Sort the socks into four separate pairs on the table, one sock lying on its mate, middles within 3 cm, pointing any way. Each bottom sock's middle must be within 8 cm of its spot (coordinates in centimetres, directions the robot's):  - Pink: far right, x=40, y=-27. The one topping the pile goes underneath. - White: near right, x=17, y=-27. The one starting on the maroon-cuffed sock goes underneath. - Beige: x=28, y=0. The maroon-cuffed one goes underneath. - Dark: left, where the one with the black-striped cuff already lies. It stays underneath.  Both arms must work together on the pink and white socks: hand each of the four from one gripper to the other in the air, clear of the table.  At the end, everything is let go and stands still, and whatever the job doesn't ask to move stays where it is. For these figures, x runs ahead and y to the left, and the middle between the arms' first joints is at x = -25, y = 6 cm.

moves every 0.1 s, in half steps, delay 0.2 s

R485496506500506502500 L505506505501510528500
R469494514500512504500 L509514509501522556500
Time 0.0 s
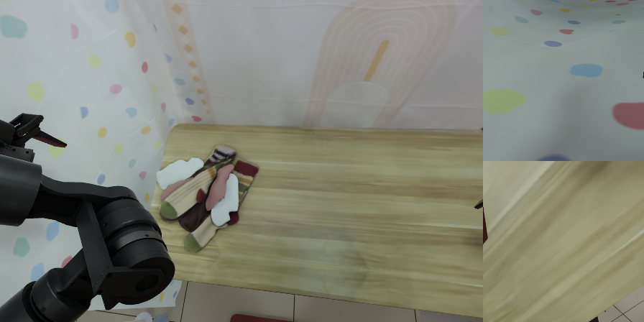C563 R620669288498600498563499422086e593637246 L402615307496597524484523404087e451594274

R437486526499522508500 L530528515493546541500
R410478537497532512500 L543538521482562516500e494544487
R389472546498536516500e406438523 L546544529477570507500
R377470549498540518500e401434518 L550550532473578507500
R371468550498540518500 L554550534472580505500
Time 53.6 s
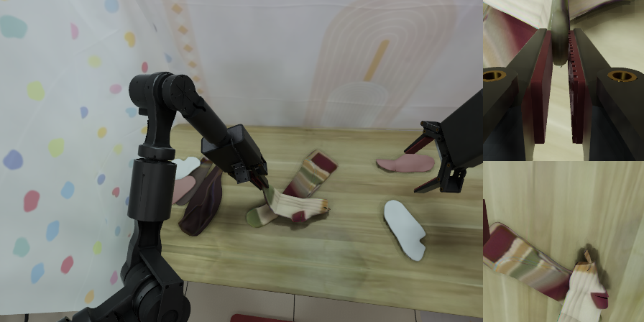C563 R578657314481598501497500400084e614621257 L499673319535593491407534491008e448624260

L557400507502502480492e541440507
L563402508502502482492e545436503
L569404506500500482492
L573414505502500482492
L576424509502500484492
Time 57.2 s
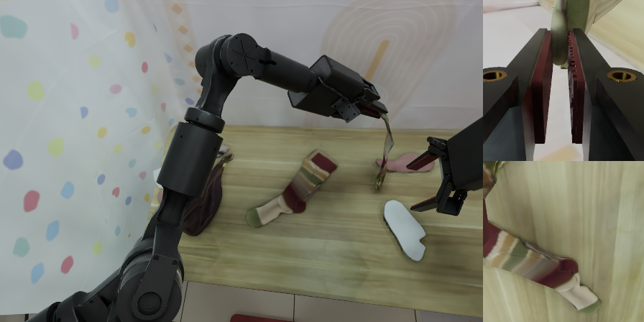C563 R574654303478597502484498401084e613627254 L560638344574566516436575483008e458604264

L432520486494502513492
L427524481492502513492
Re518494500 L427528479492502513492
Re520494500 L427538479494504513492
L425546479492502513492
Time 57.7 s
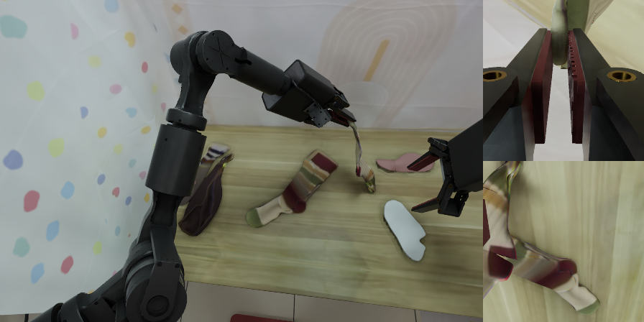C563 R574654303478597503483499401084e614626254 L543644341565575511428566478008e456609264

L423554477492500513492
L423560477492500515492
L423566477492500517492
Re520492500 L425568477494500517492e488532487
Re522492501 L425570477494500517492
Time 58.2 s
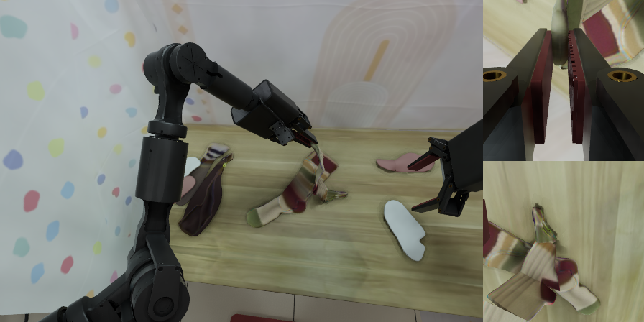C563 R574654303478598503484499401084e616626254 L522658336555583505420554475008e452616262

L427570477494498519492
L429572478496498521492
L431574478499498522492
L433572478499498522492
L433568480499500522492
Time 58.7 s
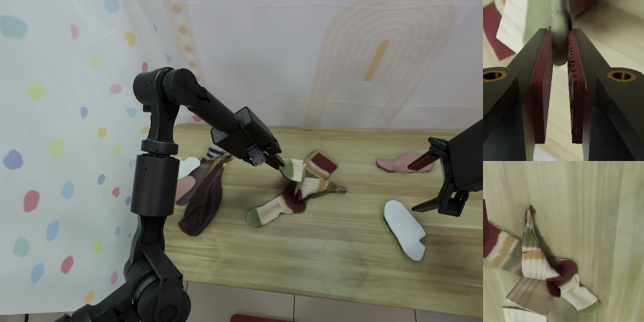C563 R574654303478598503484499401084e619625254 L503677331539592503412538472008e447625259

Re520492500 L441560481498500518492
Re522492499 L450554484496500517492
L460544487497500512492
L471532489499500510492
L481522492
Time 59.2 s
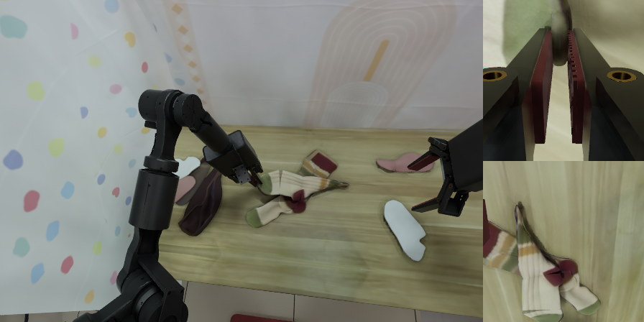C563 R574654303478598503484499401084e621624254 L490692326524597501407524471008e442633257

L489512495
L496506498
Re512494501
Re512494501
hold
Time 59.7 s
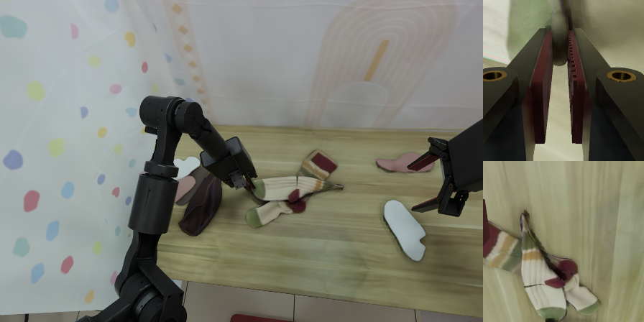C563 R574654303478598503484499401084e621624254 L486695325521598501407521470008e441634256

hold
hold
L492502499
L486504498
L486506500
L488506499
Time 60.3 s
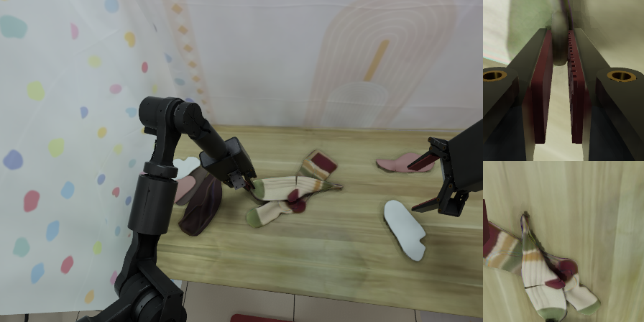C563 R574654303478598503484499401084e622623254 L485695325521598501407521471008e440635255

L488504497500500500537
L487502495500500500537
L485498494500500500531
L481496494500500500512
L485490496
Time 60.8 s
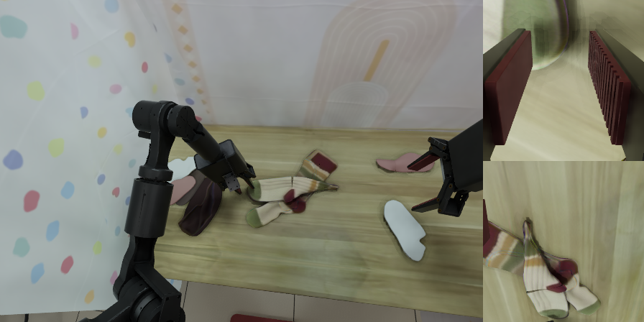C563 R574654303478598503484499401084e622623254 L482696324521598501407521471042e439637255

L492482497
L490466499500504500500
L486454500500508500500
L479450507502526502510e511474525
L473452509502542502510e508466533
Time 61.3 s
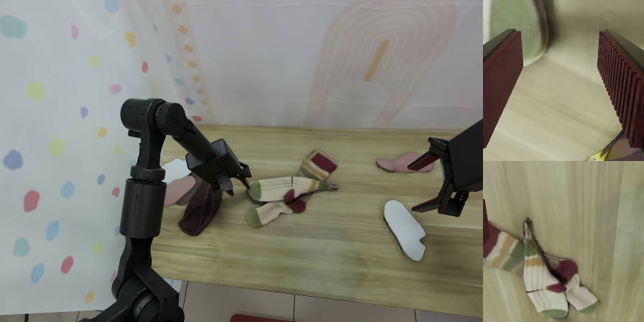C563 R574654303478598503484499401084e622623254 L478690323521598500406520473043e438635257

L470458516502560504517
L462468523505576505512
L459472525505578505517
L457472525503580506512e495454543
L457472523503582508518e506454534
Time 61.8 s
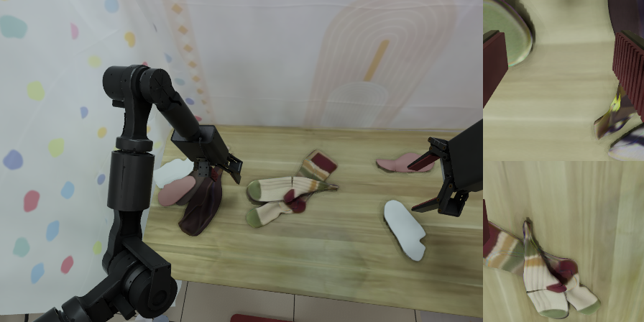C563 R574654303478598503484499401084e622623254 L470680327515599492408517536063e436627267

L464468522505580505513
L460476523504582503513
L459484525504580503507
L457492525506580501505e495492507
L457498523508582499500e500504498
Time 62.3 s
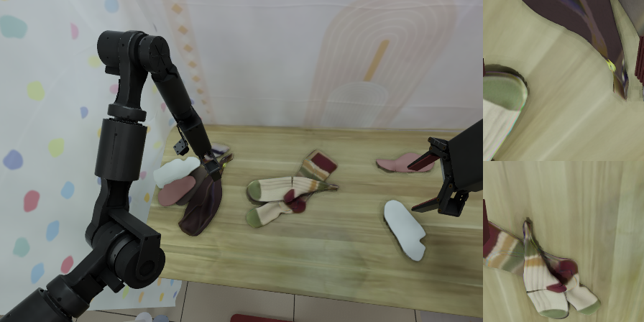C563 R574654303478598503484499401084e622623254 L459674333502599490463510592082e432619276

L462502521506580497500
L462504523506582497500
L458506523506582497500
L458506523506580497500e485518496
L460506521506572497500e495516493
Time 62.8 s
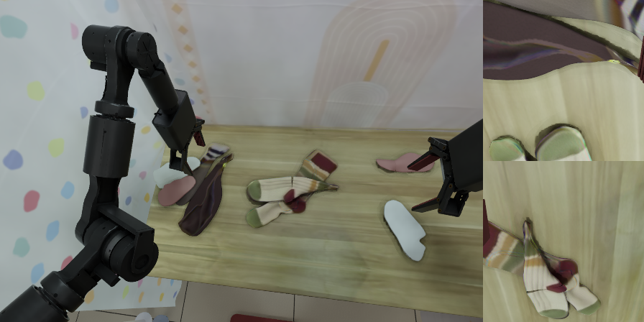C563 R574654303478598503484499401084e622623254 L449674338498600496545504589082e427620277

L470506518505562495500
L477504513504544498500
L483502508502526500500
L493502505500512500500e513502494
Le519500494
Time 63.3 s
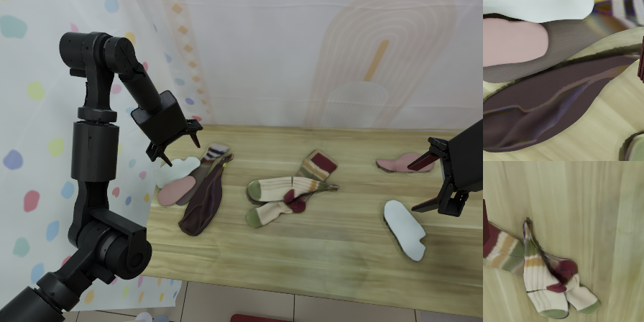C563 R574654303478598503484499401084e622623254 L442675342500600500584500554082e423623277

hold
hold
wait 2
R483498508502500504500e488506499
R439492528508500517500e456518499
R387482548514500533500e417532494
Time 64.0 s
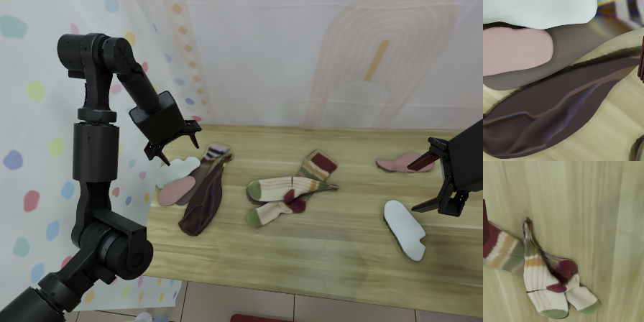C563 R574654304478597503483500401084e618625254 L441676343499600500584501554082e424623277

R350470558515504544500e380538488
R336464560512508549500e354536479
R340466556510510549500e345526468
R354470544506512546500e350516460
R376482527501512540500e368504456
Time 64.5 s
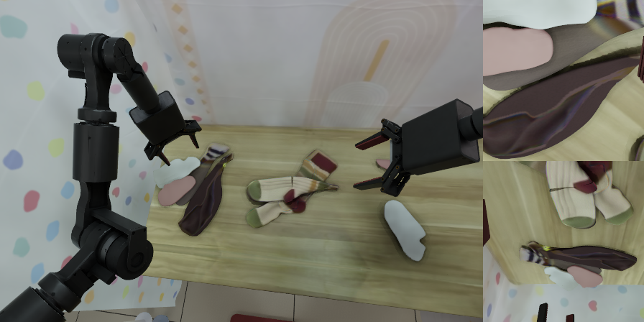C563 R538648319445582517478505403084e594631250 L441676343499600500584501554082e424623277

R407494515497508529500e396498460
R444500505496506517500e437494475
R476500499497502508500e474498489
R494500499
hold
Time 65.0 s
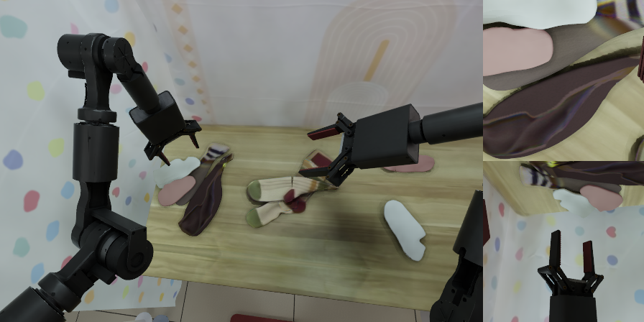C563 R518646323429568521471499404084e570632242 L441676343499600500584501554082e424623277

hold
hold
L499512494500500500460
L501522490500500500460
L504548479500500500460
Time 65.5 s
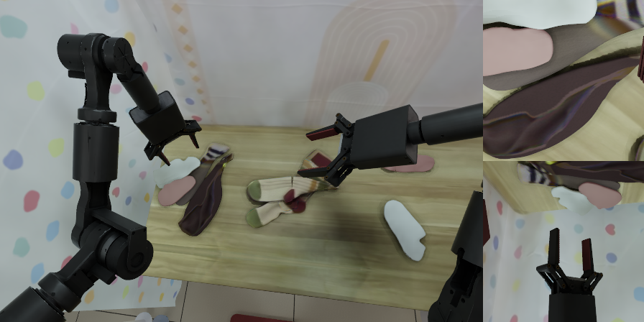C563 R518646323429568520471499404084e570632242 L441676343500600501584500554074e424625275

L505568471500500500477e526546450
L502578469e528546446
L506582469
L504566479
L499548490
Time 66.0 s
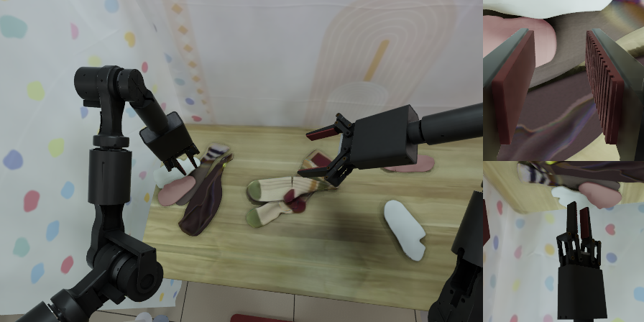C563 R518646323429568521471499404084e570632242 L442692337500600501584500554029e427633268

L500530496
L500518498
L493508495500500498470
L487502492500500498470
L489500493500500500481e505504491
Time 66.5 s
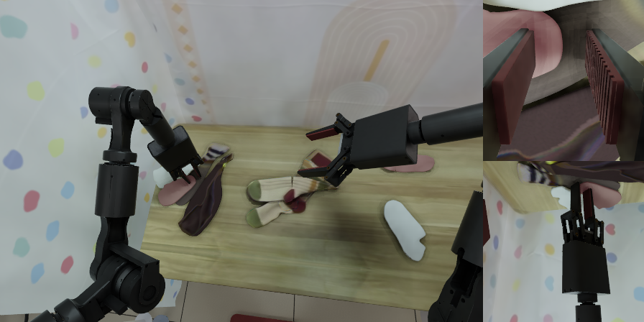C563 R518646323429567521471499404084e570632242 L442699336500600501584499554018e427637263

L493500495500500500490e509502493
L497500494500500500490
L500500498500500500490
hold
hold
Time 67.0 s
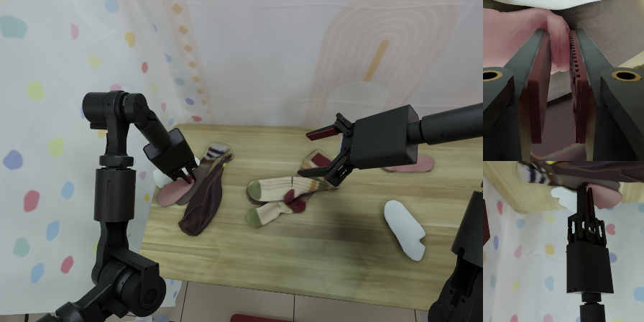C563 R518646323429567521471499404084e570632242 L440699335501600501584499554010e427638262

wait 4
L498494498
L496488498
L494476497
Re535514504 L491466495
Re541516505 L487452492
R504502502 L482438488
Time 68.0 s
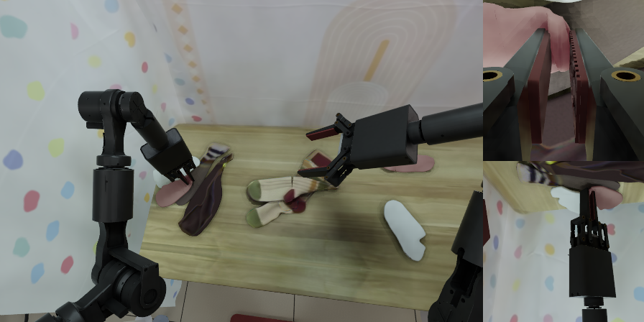C563 R517644323428566521471499404084e570633242 L439696333501600500584499554010e427637263

L487424490498488502490
L495416491498478502490
Re539514503 L511410491496464502490
Re541514505 L521410491494450503490
R504504500 L542410497492438503490
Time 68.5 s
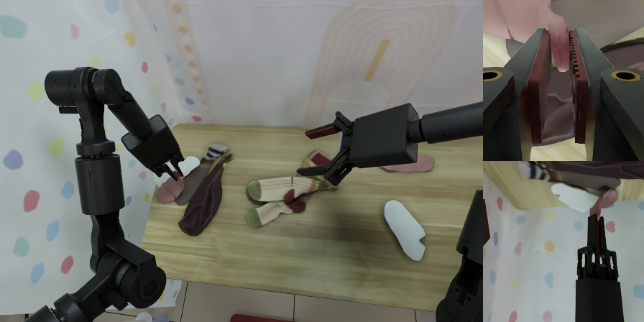C563 R517645323429567521471499404084e574634243 L437678330499600499577501564010e430631267

L558412499490424503490
L579420503488416501490
L591428505486410502490e546400527
Re531508502 L601438506486408500490e535408520
Re531508502 L606446507487410495490
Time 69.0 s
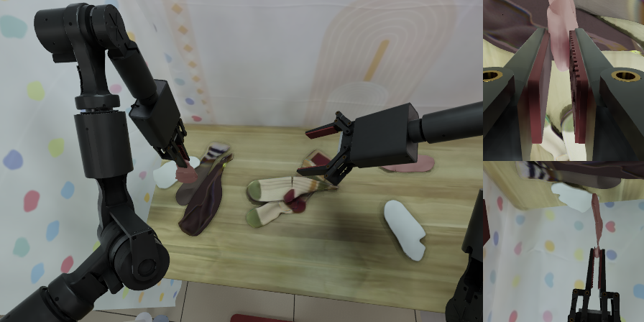C563 R518645323429567521471499404084e578635243 L453655329502599487503513599010e443609275

L614458506489410491490
L618466506489410491490
L609476505491420491490e521476489
L599482506493430491490e518494486
Re520504502 L577490505495446493490
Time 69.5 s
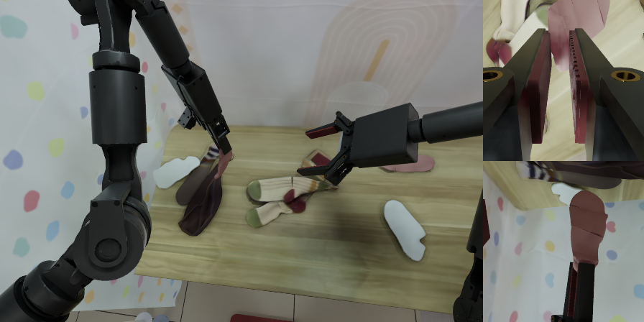C563 R518645323429567521472499404084e581636244 L482645331521597486426525562010e451593275

R498500500500502498500e520504502 L565492502495456495490
L546492500496468497490
L530494500498482496490e498514498
L514498500500492498490e490516503
hold
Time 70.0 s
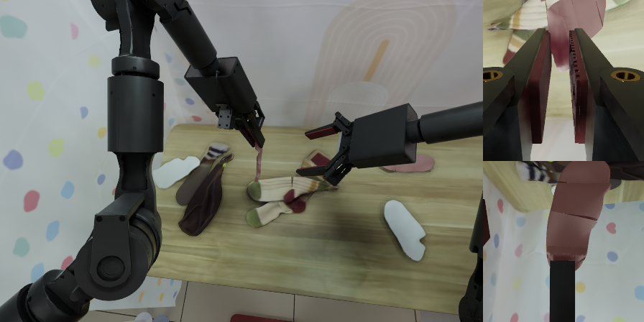C563 R517645323429568521471499404084e583636244 L497642332530595491409532528010e455592272

hold
hold
hold
hold
hold
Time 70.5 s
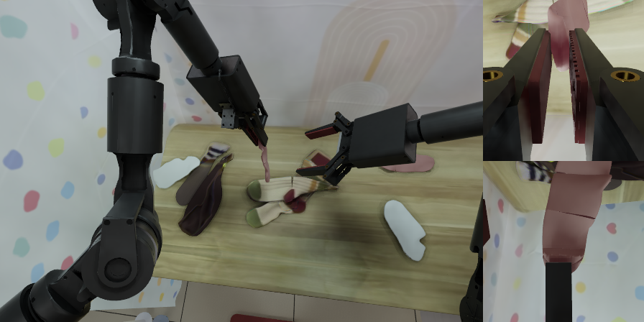C563 R517645323429568521471499404084e584636244 L497643332530595491409531528010e454593272

hold
hold
hold
hold
R491500505496500502495
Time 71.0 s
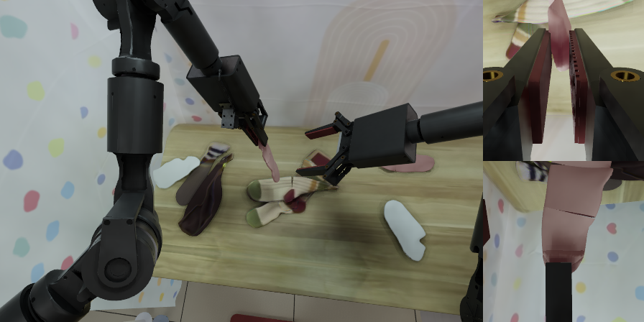C563 R517645323429568521471499404084e584635245 L497643332530595491409531528010e454593272

R479500509492500503495
R454502520481498506495
R433504528471498510494
R425510527471500510494
R424516525475500509494
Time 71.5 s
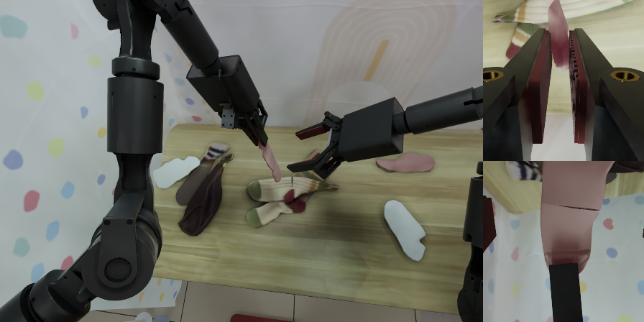C563 R509647327426567512471485405078e581630248 L497643332530595491409531528009e454593272

R435524516485498506500
R446528506492498503500
R464522502
R478516499
R490508499500500500495
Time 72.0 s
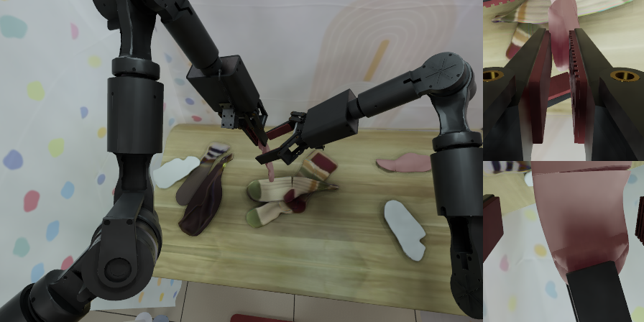C563 R495653331424564503472471408072e575620254 L497643332530595491409531528009e454593272

R496502498500500500495e508504501
R500500500500500500494e510502501
R502502500502500498494
R500500500502500500494
R500500500500500500494
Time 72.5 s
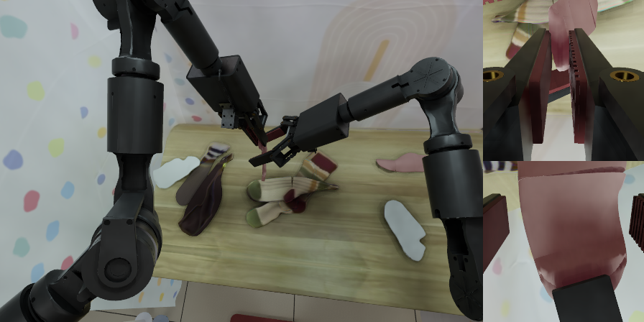C563 R493653331424564503472472408065e575620253 L497643332530595491409531528009e454593272

R500500500500500500494
R500500500500500500494
R500500500500500500494
R500500500500500500494
R500500500500500500494
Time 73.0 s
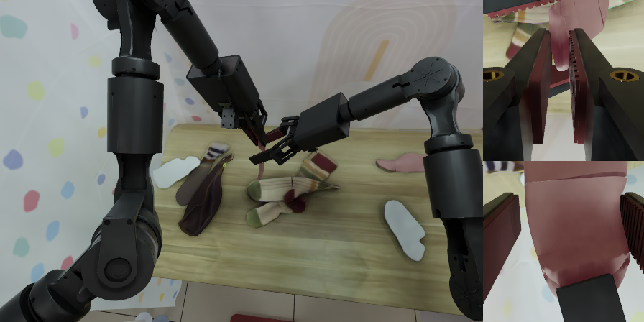C563 R493653331424565504472472408054e575621253 L497643332530595491409531528009e454593272

R500500500500500500494
R500500500500500500494
R500500500500500500494
R500500500500500500494
R500500500500500500495
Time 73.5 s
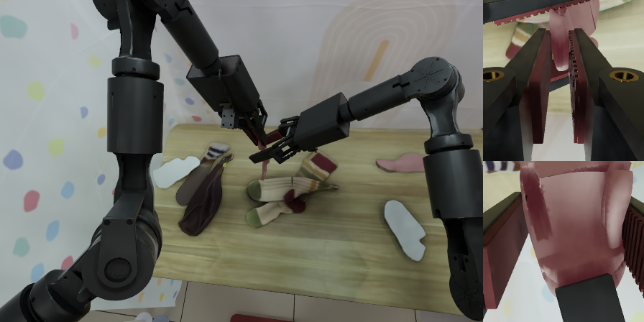C563 R493653331424564504472472408044e575621253 L497643332530595491409531528009e454593272

R500500500500500500495
R500500500500500500507
hold
hold
hold
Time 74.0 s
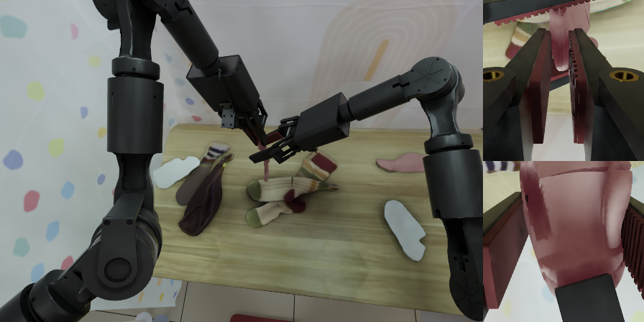C563 R493653331424564504472472408044e575621253 L497643332530595491409531527009e454593272

hold
hold
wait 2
L500500500500500500531
L500500500500500500531
L500500500500498500526
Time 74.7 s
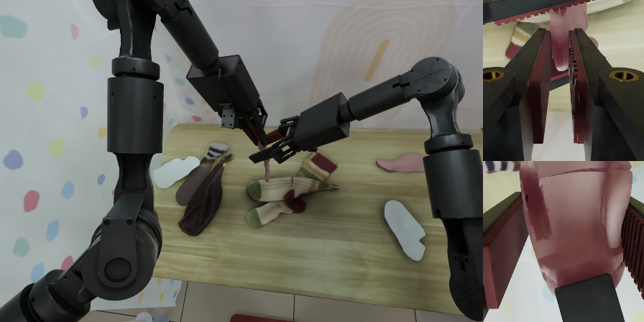C563 R493653331424564504472472408044e575621253 L497643332530595491409531528012e454593272

L500500500500498500508
hold
hold
hold
hold
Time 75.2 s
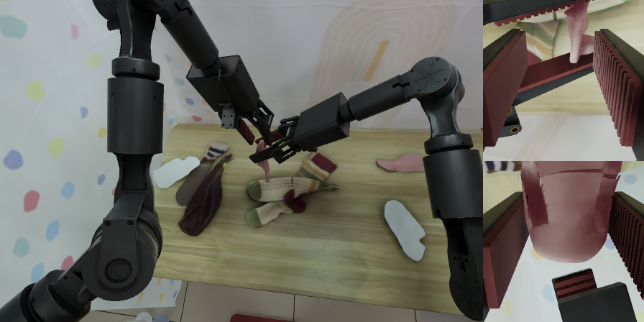C563 R493653331424564504472472408044e575621253 L497643332530595492409531528038e454593272

hold
L492494503
L484486504
R518500498501498492500 L467480510500506500500
R538500497502496486500 L454474518502512502500e456494538
R578504499505492471500 L439490526507532505518e438494550
R609500499507488461500 L427508531509554507518
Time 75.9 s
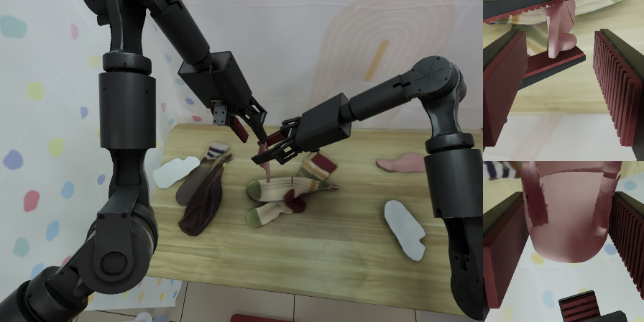C563 R496654330427568503472474408044e577619255 L491638334530595491411531532038e450592276

R633498500510486452500 L422530536515568508529
R645498499510484446500 L420540540525580507519
R649498500510484446500 L420550538526582511525
R649500500510486448500 L420554538522580513517
R648510506508488453500 L422562538518582512511
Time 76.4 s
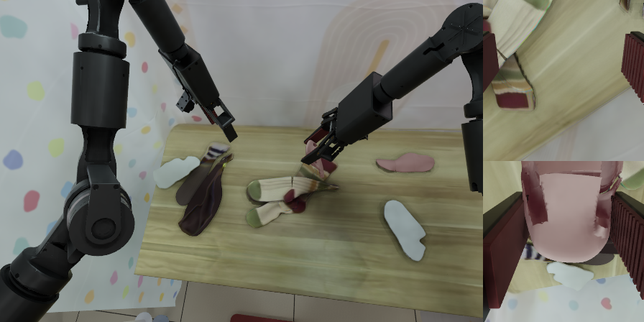C563 R530654329462593501479492403043e587610262 L472646343515599493453514587073e438595284

R647516512507488457500 L420568538515582510500e472542499
R646524521506490463500 L418576538511582509500e470542500
R642532527506492469500 L422582536507582507500
R643536529507494471500 L425576533504576503500
R643536529505494471500 L431570531504568502500
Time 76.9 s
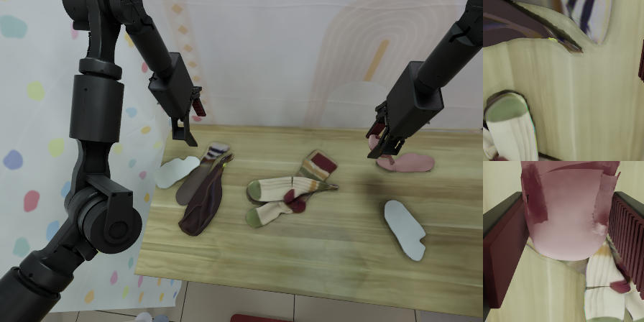C563 R568659333498600505490505401043e600606265 L452664353504600500534499594083e429605284

R640536527505494471500 L450548522504546502500e483528494
R638538526505494473500 L467532514504528500500e503524490
R617548518504496479500 L489516505504514498500
R598556512502498484500 L496504500
R549562504501498492500
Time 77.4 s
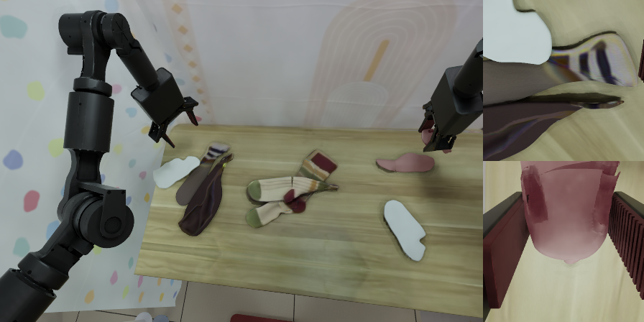C563 R603669340521597511498511401043e613609263 L441676359503600502569496572083e423611284

R506564499
R460560499e463528492
R431554498e441520497
R419552498 Le512494499
R421550497 Le512494499
